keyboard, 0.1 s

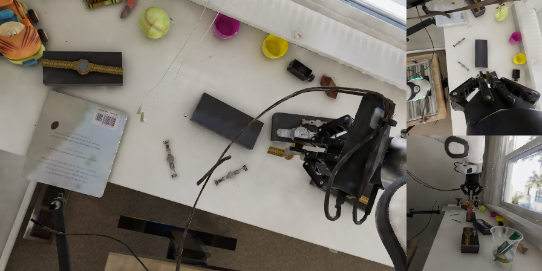R 297 544 24, -37 91 18, 42 0 91, 16. Camera 709, 21 98 7, 98 -21 0

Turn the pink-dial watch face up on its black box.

> a2 w1 x16
